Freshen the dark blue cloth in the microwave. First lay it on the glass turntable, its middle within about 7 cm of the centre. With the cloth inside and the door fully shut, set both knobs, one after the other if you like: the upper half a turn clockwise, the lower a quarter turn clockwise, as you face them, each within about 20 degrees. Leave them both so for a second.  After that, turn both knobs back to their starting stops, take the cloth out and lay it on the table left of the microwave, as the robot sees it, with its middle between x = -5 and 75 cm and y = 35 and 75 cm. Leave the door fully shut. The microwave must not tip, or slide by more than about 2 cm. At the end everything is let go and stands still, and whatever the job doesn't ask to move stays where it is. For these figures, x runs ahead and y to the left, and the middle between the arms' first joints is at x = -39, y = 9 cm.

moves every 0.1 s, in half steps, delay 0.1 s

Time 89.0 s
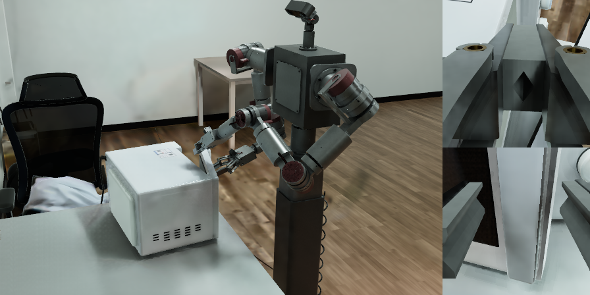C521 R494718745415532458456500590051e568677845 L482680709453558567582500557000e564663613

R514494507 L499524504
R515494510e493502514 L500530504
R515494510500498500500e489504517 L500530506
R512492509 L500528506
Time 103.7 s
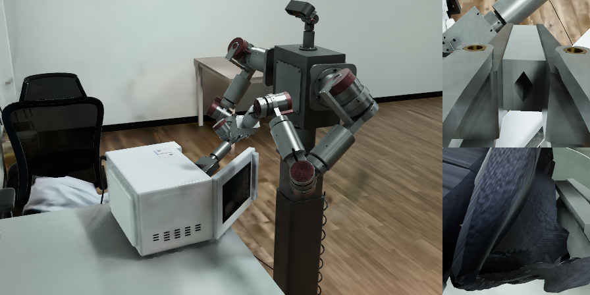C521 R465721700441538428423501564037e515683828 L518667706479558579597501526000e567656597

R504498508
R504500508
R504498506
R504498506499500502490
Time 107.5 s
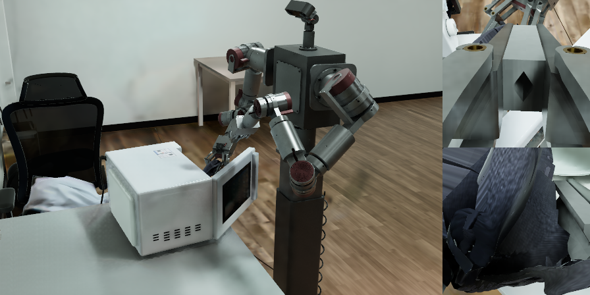C521 R495711732465543417408503540037e549677865 L518667706479558579597501526000e567656597

R498474527499498504490e520484520
R499480519499498504490e514488514
R500488513e509492510
R500496504e503498503
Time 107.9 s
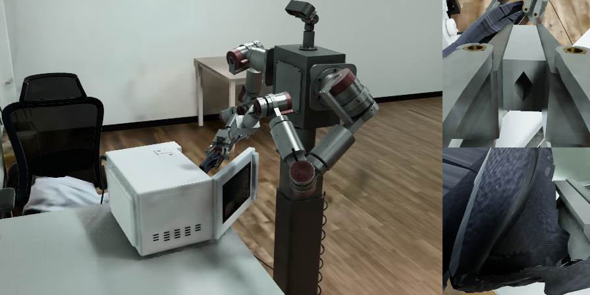C521 R495706736465541416408501539037e553675869 L518667706479558579597501526000e567656597

hold
hold
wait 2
R499498497e498500499
R500490494497496501490e480504503
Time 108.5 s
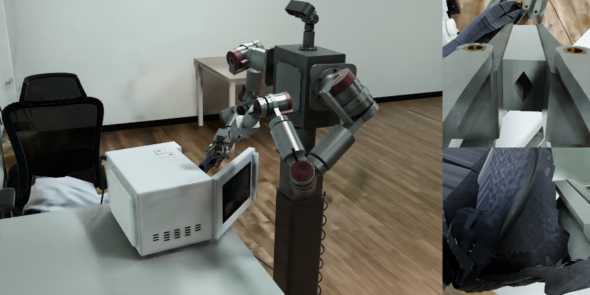C521 R495706736465541416408501539037e551674870 L518667706479558579597501526000e567656597

R500480487495488502490e455504511
R499474485495482502490e431506515
R497468484495480502490e410502518
R495464490497478503490e397494519
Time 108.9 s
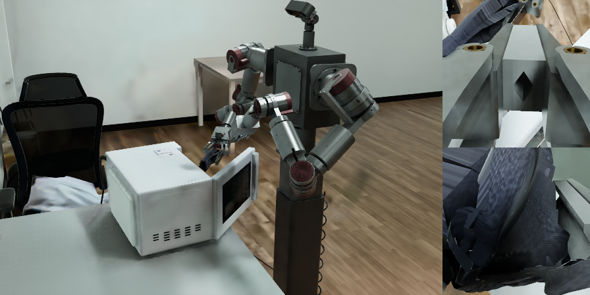C521 R495699733474536411404501528037e540674872 L518667706479558579597501526000e567656597

R489462496499476504490e385484522
R482460502500476504490e383472523
R474460512503478503490e385460523
R466458522505480504490e388448525
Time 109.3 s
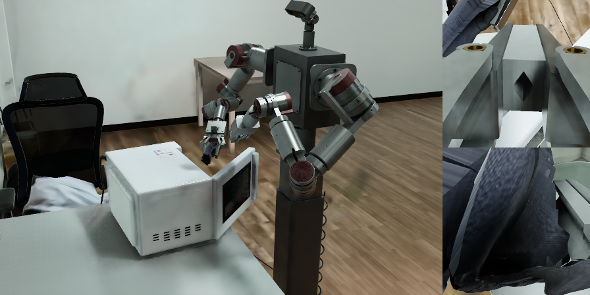C521 R494692733490536407401500511037e518669877 L518667706479558579597501526000e567656597

R460456528506484502490e400440527
R454452532506488502490e413432528
R451450535506492502490e428430527
R453450536506496500490e443434526
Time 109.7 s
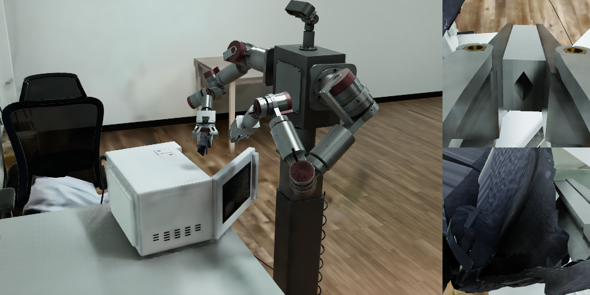C521 R487682739500540408400500500037e500657883 L518667706479558579597501526000e567656597

R457452531e459442523
R462456527e472450519
R471466521502500501490e482464515
R482480513e488478508
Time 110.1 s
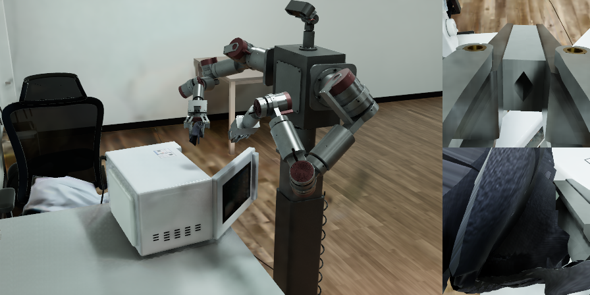C521 R479674745501542409400500499037e493648887 L518667706479558579597501526000e567656597

R492492505e495490502
hold
hold
hold
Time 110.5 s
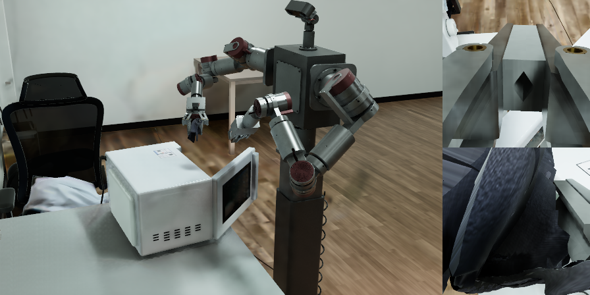C521 R479673745501542409400500499037e492646888 L518667706479558579597501526000e567656597

hold
L504504501500504500500e501498498
L517516506502510501500e509498488
L530532511504514500500e522498476
L543546512507518498500e534498466
L545552510511518500500e542496460
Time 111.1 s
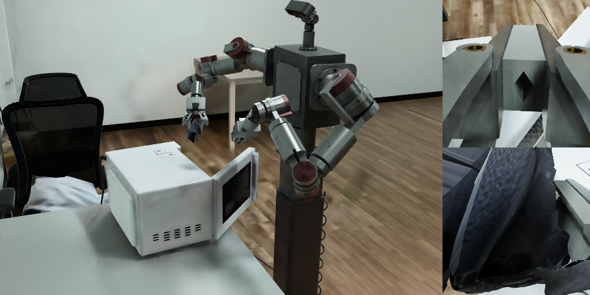C521 R479673745501542409400500499037e492646888 L524672709487555583599502514000e571655593

L543558505513512499500e548492456
L536562494514506497500e552488453
L526564486512500496500e550486457
L517562478510494495500e545486464
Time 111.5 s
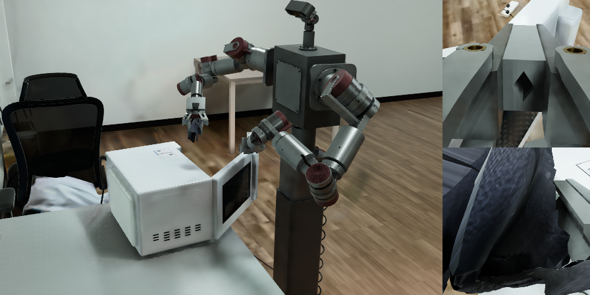C521 R479673745501542409400500499037e492646888 L531682710493547588600502507000e579654586

L508558473507492498500e542486468
L501548475504492500500e530488477
L500530483501494498500e518492487
L501512492e508496495
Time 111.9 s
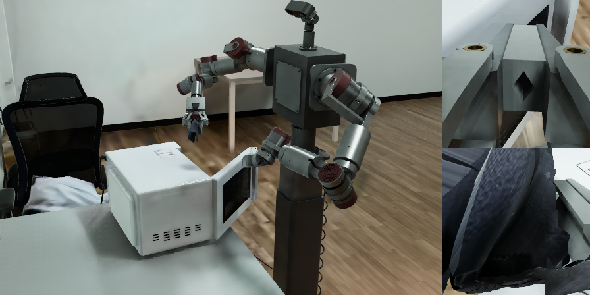C521 R479673745501542409400500499037e492646888 L532693705489542590599501511000e586651580

L501504498
hold
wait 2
L489502507500496500500
L481504512502492501500
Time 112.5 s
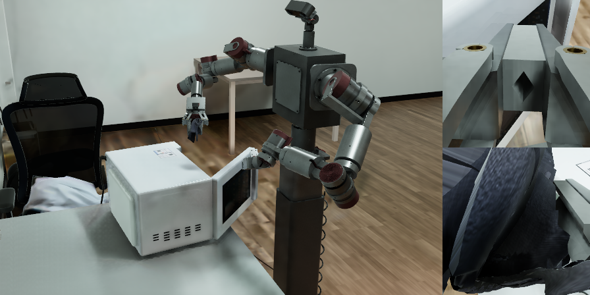C521 R479673745501542409400500499037e492646888 L531694705488543589599500514000e586651580

L477506515502492501500
L479506518500492500500
L484504513
L481502510499494502500
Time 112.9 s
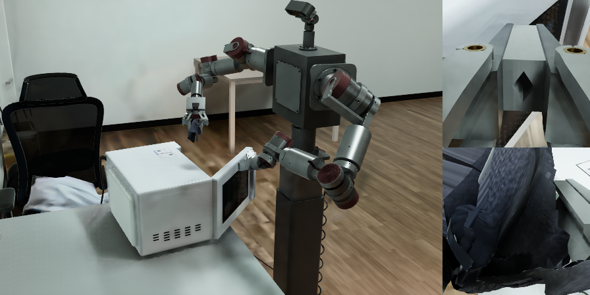C521 R479673745501542409400500499037e492646888 L527695708483543589598500519000e585653581

L476502513500488500500
L474502514499488502500
L475502514501490503500
L477500515501490503500
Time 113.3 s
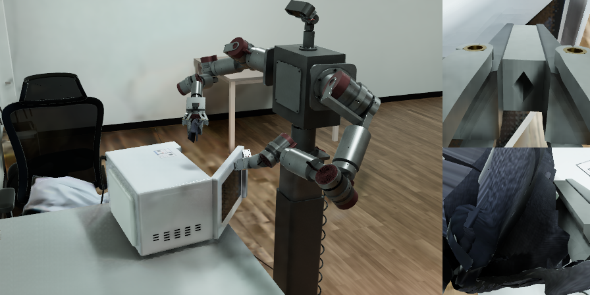C521 R479673745501542409400500499037e492646888 L521695710475542587596500528000e585655583

L478502513500490500500
L476502513499488502500
L474500512499486502500
L476500513499488502500
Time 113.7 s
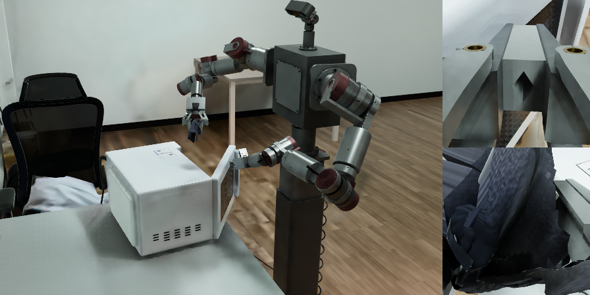C521 R479673745501542409400500499037e492646888 L516696712466542584593500537000e587660588

L476500513500488500500
L474500512500486500500
L484500509502492501500
L486500508502492501500
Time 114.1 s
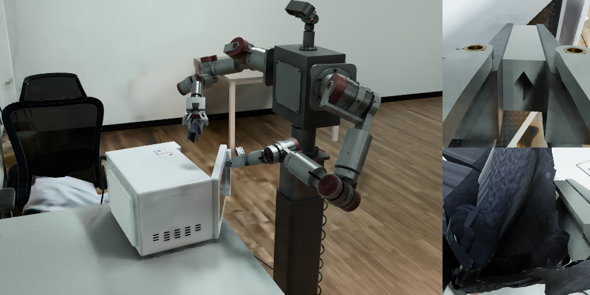C521 R479673745501542409400500499037e492646888 L511695715460542581590501544000e590667595

L477500504500488500500
L474500507500488500500
L473500509500486500500
L473500509500486500500
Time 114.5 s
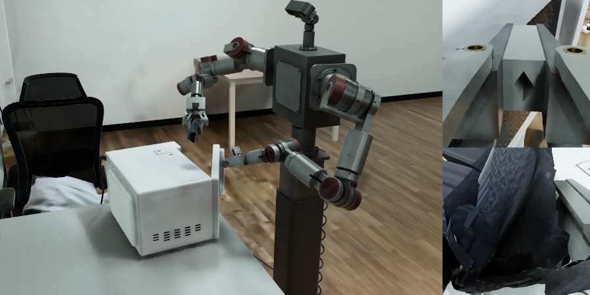C521 R479673745501542409400500499037e492646888 L506695715452542577585501553000e592671601

L485500507500492500500
L482498504500492500500
L474498501500488500500
L471498502500486500500
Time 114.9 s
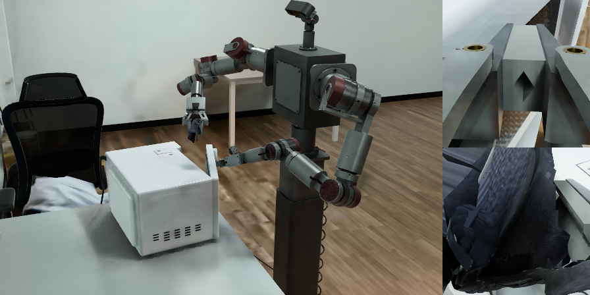C521 R479673745501542409400500499037e492646888 L501695716446542573581501559000e594675608

L473500503502486501500
L473500505502486501500
L483500505500492500500
L482498502500492500500
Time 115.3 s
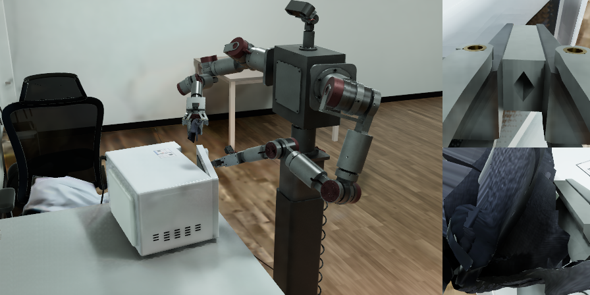C521 R479673745501542409400500499037e492646888 L496695716440542568575501566000e596678616

L475500499500488500500
L472500500500486500500
L472498500500486500500
L477498500500490500500
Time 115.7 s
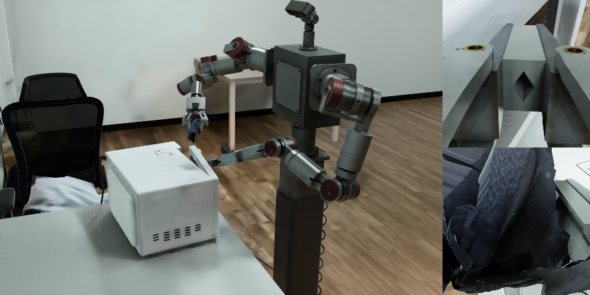C521 R479673745501542409400500499037e492646888 L491695716434542563569501572000e597680622

L485498501500494500500
L487498500500494500500
L490500498
L494500500
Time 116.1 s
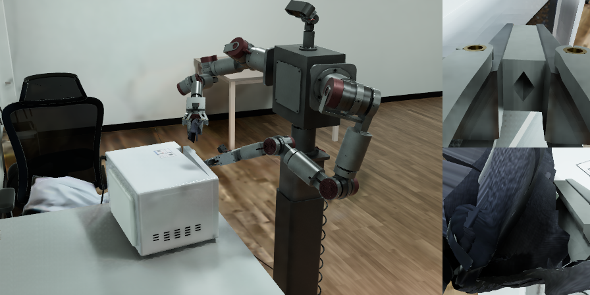C521 R479673745501542409400500499037e492646888 L487695715431542559565501576000e597681627

L494500500
L492500497
L492498497
L492498497500498500500
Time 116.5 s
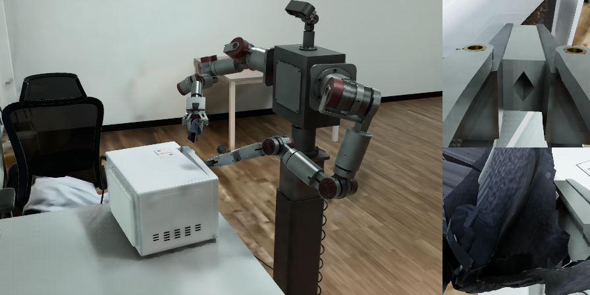C521 R479673745501542409400500499037e492646888 L487696715431543559565500576000e596681627

L492498497
L492498497e493498491
L492500497
L492500497499498502500
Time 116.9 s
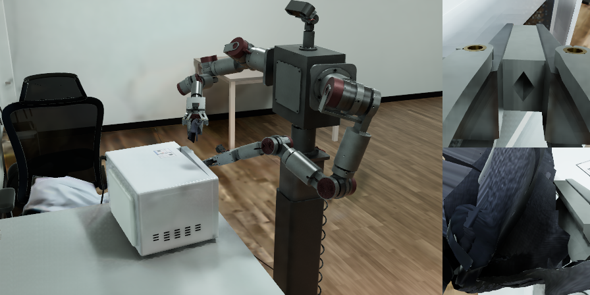C521 R479673745501542409400500499037e492646888 L485695716431542559565499576000e595681628

L491498497
L492498497
L492500497
L491500497
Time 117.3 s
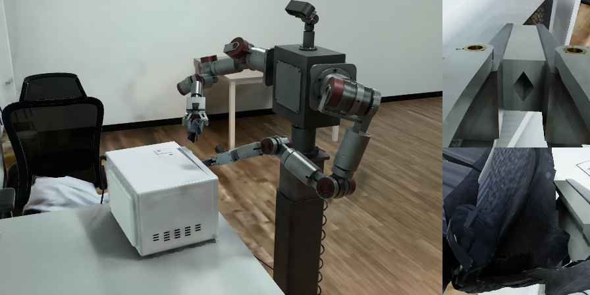C521 R479673745501542409400500499037e492646888 L484695716430542558564500577000e595681628

L491498497
L492498497500498500500
L494500498
Le491496490
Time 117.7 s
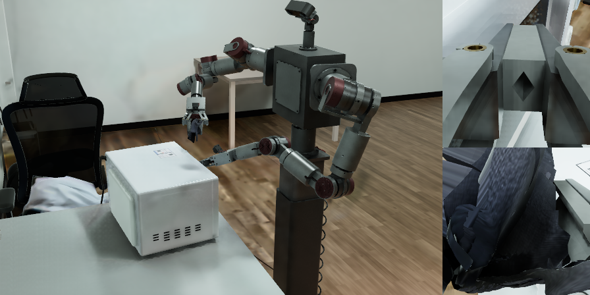C521 R479673745501542409400500499037e492646888 L482696714430542557563500578000e594680627

L510486497e495496483
L521472491
L530452481500504500500
L536438473500508500500
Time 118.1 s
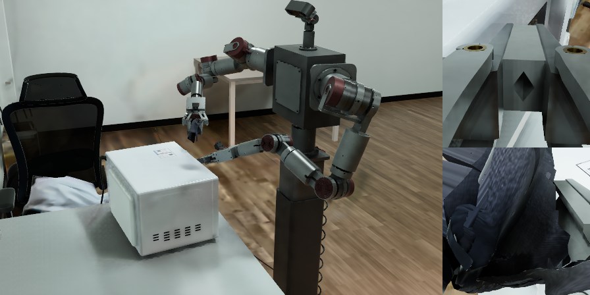C521 R479673745501542409400500499037e492646888 L486689713430542558564499577000e592679623

L528432465500512500500
L520426463499514502500
L509442469497508501540
L501460479497504501540
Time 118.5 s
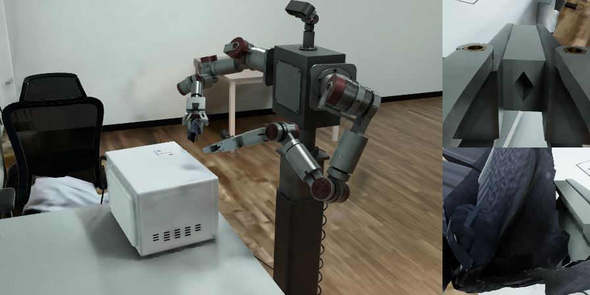C521 R479673745501542409400500499037e492646888 L491675706435542563570500572007e587676614

L499478491499502502540
L497494497500500500540
L498500499500500500540
L500500500500500500529
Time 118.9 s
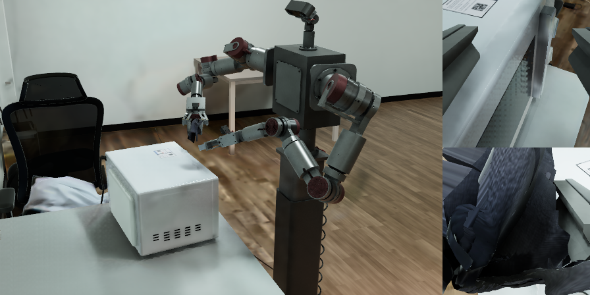C521 R479673745501542409400500499037e492646888 L491672705435541564571500571070e584674611

L500500500500500500512
hold
hold
hold
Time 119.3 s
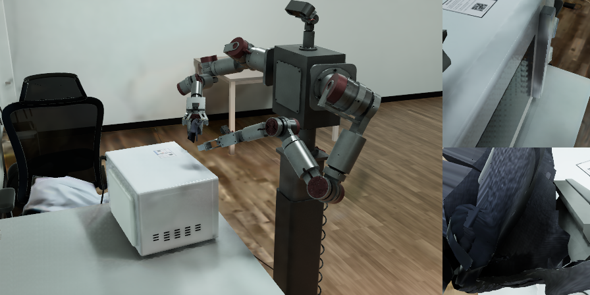C521 R479673745501542409400500499037e492646888 L491672705435542564571500571081e584674611

L498498499e500500500
L487492500503498503500e496498499
L473484498505494504500e492496497
L460478498506492507500e487494500
L449466498509492510500e484492498
